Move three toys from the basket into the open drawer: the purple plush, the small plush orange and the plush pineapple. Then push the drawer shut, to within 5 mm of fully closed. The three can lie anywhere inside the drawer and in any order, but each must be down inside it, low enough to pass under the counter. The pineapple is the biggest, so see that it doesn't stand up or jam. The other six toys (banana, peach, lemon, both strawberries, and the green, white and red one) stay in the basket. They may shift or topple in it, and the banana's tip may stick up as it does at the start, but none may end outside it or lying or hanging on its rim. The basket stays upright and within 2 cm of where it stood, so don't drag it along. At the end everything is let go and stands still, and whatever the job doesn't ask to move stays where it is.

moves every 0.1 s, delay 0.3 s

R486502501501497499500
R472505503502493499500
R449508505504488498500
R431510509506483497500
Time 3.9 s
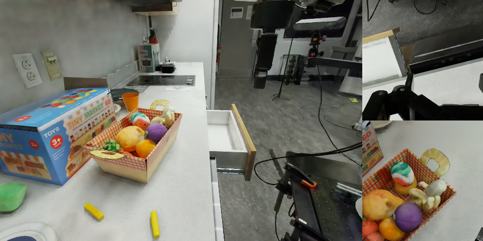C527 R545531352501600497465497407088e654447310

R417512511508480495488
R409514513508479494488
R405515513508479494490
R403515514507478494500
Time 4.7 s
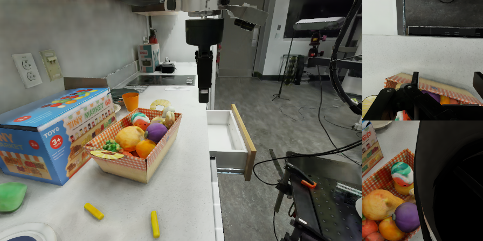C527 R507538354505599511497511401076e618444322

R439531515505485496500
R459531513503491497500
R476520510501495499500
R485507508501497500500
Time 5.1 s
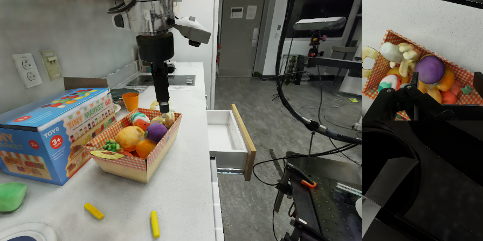C527 R484546357507598518517517403076e598449327

R490497506
R493493506
R494494506
R496495505
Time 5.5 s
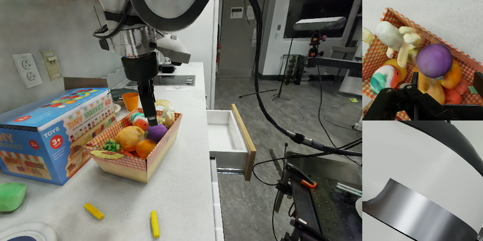C527 R480553358508598518519517403076e590454330

R497497504
R498499503
R499500503
R500501502
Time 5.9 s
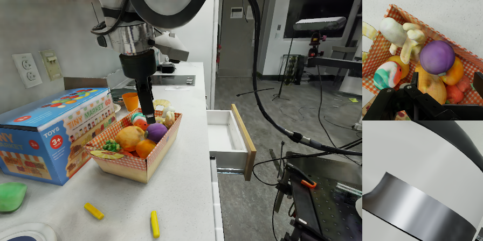C527 R479551359507598520521518404076e590454330

hold
hold
hold
hold
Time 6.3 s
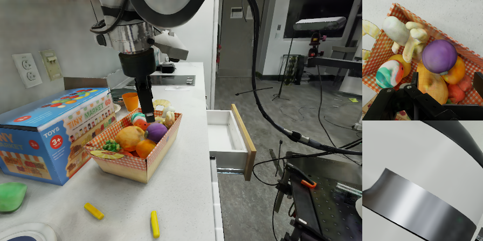C527 R478551360507598520521518404076e589454330

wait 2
R501515502
R502530505500502500500
R503540507
R503544509
R504540507
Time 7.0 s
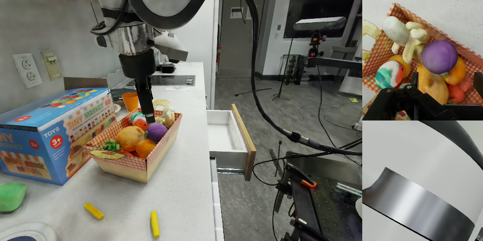C527 R478553360507598520521518404076e588455330

R504534505
R505528503501502502500
R507525502501503502500
R506517501501503502500
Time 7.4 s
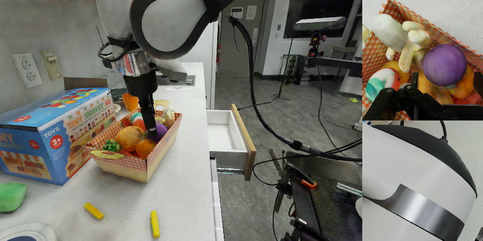C527 R479565363509598519522517404076e585457332

R505510500501503502500
R504504499501503502500
R503501499501503503500
R503501499501503503500
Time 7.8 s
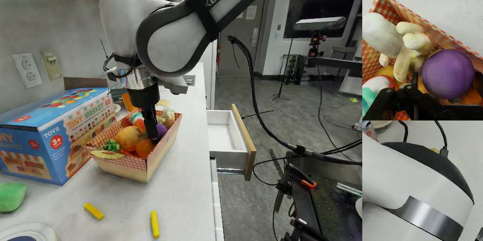C527 R479571364509598519522517404076e583458333

R504501499
R506499499
R505497499
R504497499
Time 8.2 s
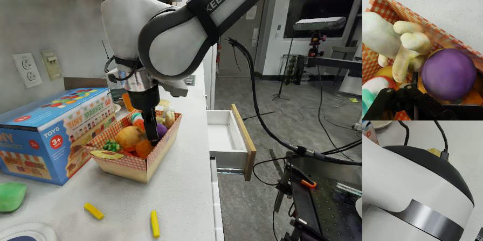C527 R479572364507598520520518404076e583458333

R503497499
hold
hold
hold
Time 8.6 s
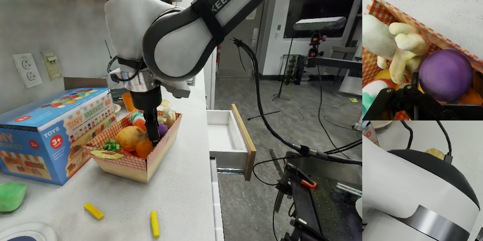C527 R480572364507598520519518403076e584458333

R498501500
R498501500
R498501500
R498501500
R498501500
R498501500
R498501500
R498501500500499499460
R498500500500499499460
R498500500500499499460
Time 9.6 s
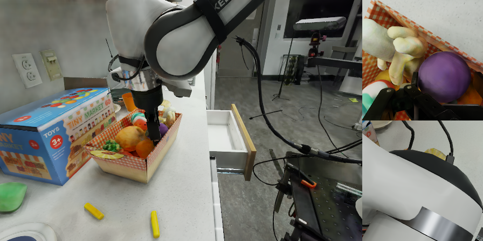C527 R481571364507598520519518403076e585457332

R498500500500499499460
R498500500500500499460
R498500501500500499460
R499489498500500499460
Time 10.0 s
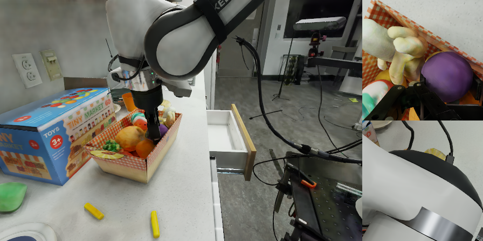C527 R481571363507598520519519404058e585457332

R500477496
R501458492
R502443488
R511433495
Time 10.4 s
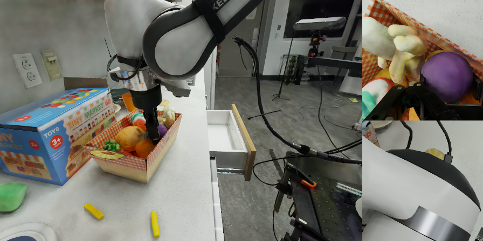C527 R480570363507598520519519404058e585457332

R519429502
R523446512497499500490
R524464519496499500490
R519483515496500500490
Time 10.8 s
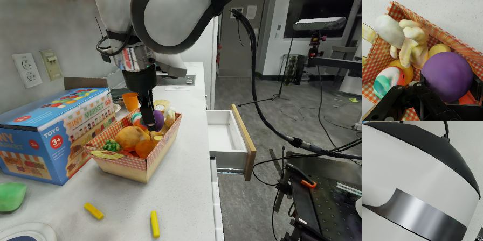C527 R479554363507597523519521404058e588455331

R515496507496500499490
R512501498497500499490
R510501493497499499490
R509501493497499499490
